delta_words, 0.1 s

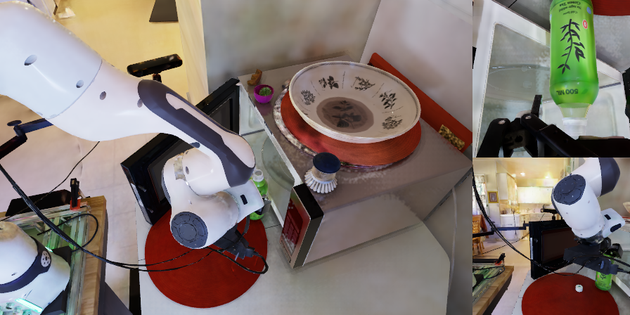R 36 676 480, 34 64 69, -89 0 45, 88. Camera 851, 0 74 67, 100 0 0

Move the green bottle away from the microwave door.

R left 3 down 5 near 4 cw 2 close 1
